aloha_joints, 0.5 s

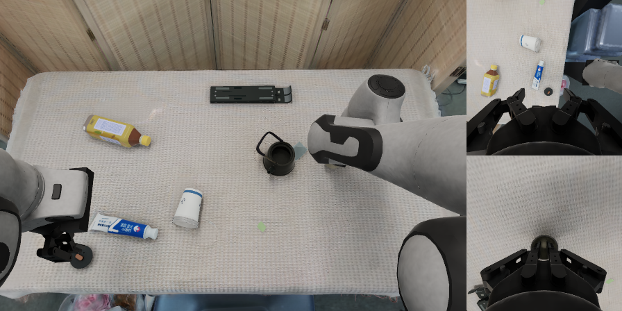R joints -10 20 0 -130 0 148 53, 521 -345 56, -3 0 -100, -95 31 3, 15. L joints 1 -41 -1 -154 -1 113 44, 327 247 296, -1 0 -100, -100 -2 1, 85. Camera 209 -41 855, 39 -1 -92, -6 -100 -2
[0.009, -0.715, -0.017, -2.688, -0.013, 1.965, 0.770, 1.00, -0.182, 0.347, 0.003, -2.268, -0.001, 2.588, 0.923, 0.17]

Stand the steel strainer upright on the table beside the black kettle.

[0.009, -0.715, -0.017, -2.688, -0.013, 1.965, 0.770, 1.00, -0.177, 0.383, 0.000, -2.273, -0.007, 2.658, 0.930, 0.47]
